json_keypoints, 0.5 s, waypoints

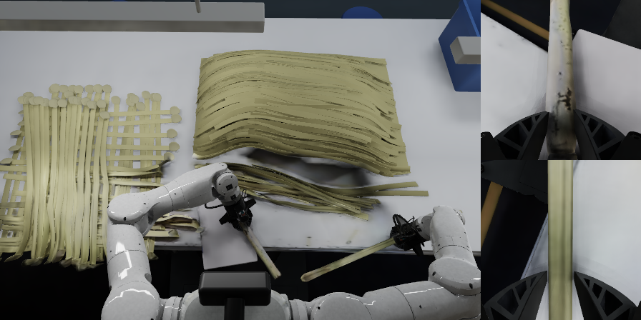R 253 -595 12, -6 16 -99, 93 37 0, 28. L 289 -19 32, -45 -30 -84, -56 83 0, 31. Camera 56 -13 1200, 40 1 -92, 1 -100 -1
{"right": {"points": [259.7, -614.0, 130.8, 230.2, -604.2, 12.4, 275.0, -586.5, 12.5]}, "left": {"points": [343.0, 17.2, 132.7, 274.7, 1.8, 32.0, 303.2, -40.3, 31.9]}}

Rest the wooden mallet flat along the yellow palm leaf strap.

{"right": {"points": [259.7, -614.0, 130.8, 243.3, -599.0, 12.4, 261.9, -591.7, 12.5]}, "left": {"points": [344.1, 63.8, 184.1, 295.8, 18.4, 83.6, 311.5, 6.0, 83.6]}}
